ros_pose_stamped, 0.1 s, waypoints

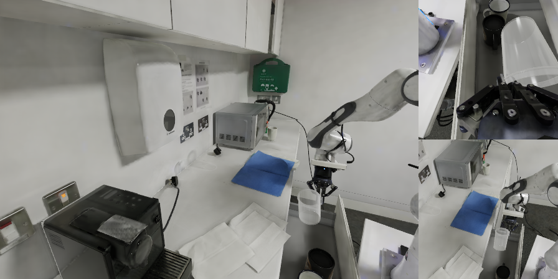R 342 -118 -27, -17 61 -77, 97 25 -1, 8. Camera 221 785 563, 61 -71 -34, -76 -65 -2
pose: {position: {x: 0.3419, y: -0.1181, z: -0.0267}, orientation: {x: -0.576, y: -0.745, z: -0.204, w: 0.269}}
gripper: {position: 0.0085}

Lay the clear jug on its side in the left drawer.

pose: {position: {x: 0.3401, y: -0.1133, z: -0.1414}, orientation: {x: -0.568, y: -0.745, z: -0.213, w: 0.277}}
gripper: {position: 0.0000}
